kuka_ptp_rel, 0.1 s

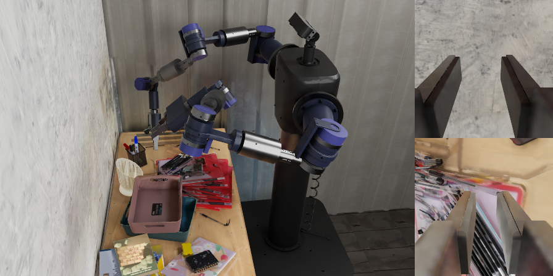R joints 5 101 44 69 -87 -71 126, 562 -255 91, 2 46 -89, 16 -88 -45, 14. L joints -20 79 15 -108 -57 93 64, 552 65 389, 79 2 -61, -2 100 0, 28. Camera 492 1497 1333, -9 -82 -56, -99 10 0

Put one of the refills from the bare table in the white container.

R: PTP_REL {A1 -1.33, A2 0.21, A3 -1.51, A4 -1.77, A5 -3.22, A6 2.18, A7 4.17}
R: GRIP(12.9)
L: GRIP(27.0)
